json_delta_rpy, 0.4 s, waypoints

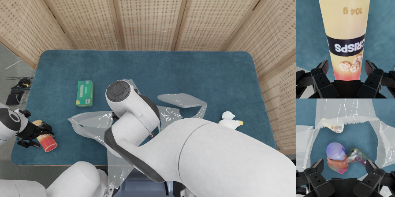R 309 101 152, 1 -2 -100, 18 -98 2, 85. L 186 538 40, -25 -27 -93, 70 -72 2, 73. Camera 139 16 881, 35 2 -94, 8 -100 1

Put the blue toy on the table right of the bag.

{"right": {"position": {"x": -9.5, "y": 25.3, "z": -98.2}, "rotation": {"roll": 1.2, "pitch": 0.7, "yaw": 1.5}}, "left": {"position": {"x": 0.9, "y": -0.8, "z": 2.8}, "rotation": {"roll": 0.0, "pitch": 0.0, "yaw": -0.1}}}
